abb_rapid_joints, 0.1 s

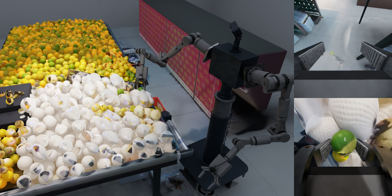R joints -85 64 128 -106 65 112 -38, 510 -451 77, 25 33 -91, 74 -67 -4, 55. L joints 88 95 -78 -89 16 41 -40, 537 436 -95, 76 -1 -65, 1 -100 2, 81. Torso joints 152. Base. Head -37 34. Camera 1270 1063 1150, -39 -73 -56, -88 48 0
T_ROB_R: MoveAbsJ [-84.9,64.5,127.8,-106.4,65.3,112.2,-38.3], vmax, fine, tool0;
T_ROB_R: g_MoveTo 54.8;
T_ROB_L: MoveAbsJ [88.0,95.4,-78.2,-89.2,16.1,41.2,-40.5], vmax, fine, tool0;
T_ROB_L: g_MoveTo 80.6;
Set_torso [151.8];
Set_base [0.0,0.0,0.0];
Set_head [-37.2,34.4];

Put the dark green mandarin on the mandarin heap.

T_ROB_R: MoveAbsJ [-84.9,64.5,127.8,-106.3,65.4,112.2,-38.4], vmax, fine, tool0;
T_ROB_R: g_MoveTo 50.2;
